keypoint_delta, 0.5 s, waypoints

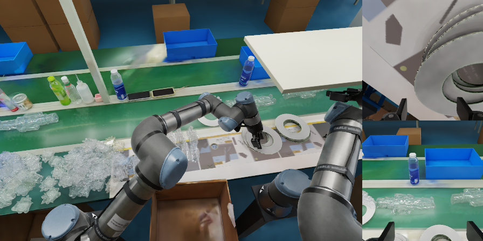R 623 531 585, -13 54 83, 99 -1 15, 88. L 419 873 563, 46 87 -20, 40 0 91, 65. Camera 960, 0 77 63, 100 0 0

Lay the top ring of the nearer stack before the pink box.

L521540488502501505499500497
